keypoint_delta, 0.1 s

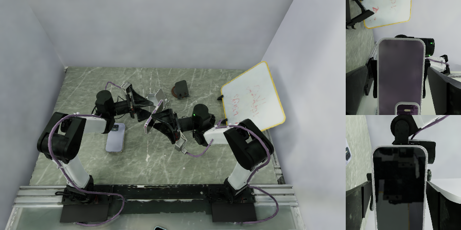R -43 754 425, -98 -1 -22, 1 -100 0, 76. L -65 757 492, 96 1 28, 0 -100 1, 87. Camera 954, 3 85 52, 100 -4 0

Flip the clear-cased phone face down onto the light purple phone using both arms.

R503502498501485499498517509 L466499492489494530489503533
